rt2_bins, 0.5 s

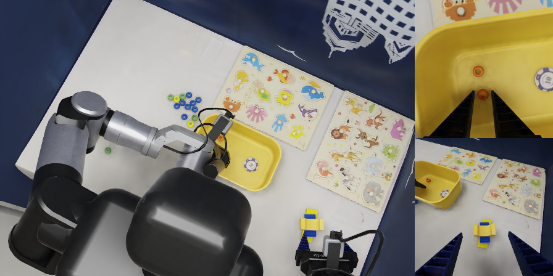R 212 -294 156, 72 29 -63, 37 -93 0, 76. L 337 41 18, 40 -7 -91, -17 -99 0, 29. Camera 36 -67 1397, 23 10 -97, 40 -92 0

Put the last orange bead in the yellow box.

0 128 128 128 128 128 128 67 125 129 148 128 126 110 178
